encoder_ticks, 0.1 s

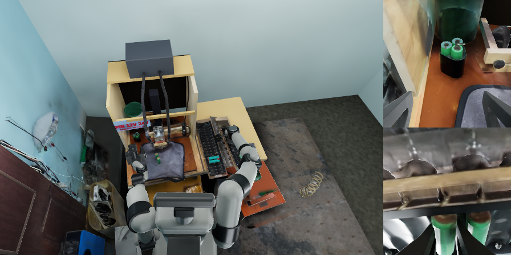R joints -49 26 -54 -50 -36 9 -66, 554 -294 29, 4 -22 -98, 99 15 1, 17. L joints 34 5 13 -136 3 30 -1, 453 308 91, 92 23 -33, 25 -97 0, 65. Camera -193 -10 1291, 56 -1 -83, 1 -100 2
1493,2339,1435,1475,1638,2154,1297,17,2440,2105,2194,506,2083,2390,2039,65

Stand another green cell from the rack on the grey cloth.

1470,2378,1409,1424,1675,2165,1281,0,2440,2105,2194,506,2083,2390,2039,66
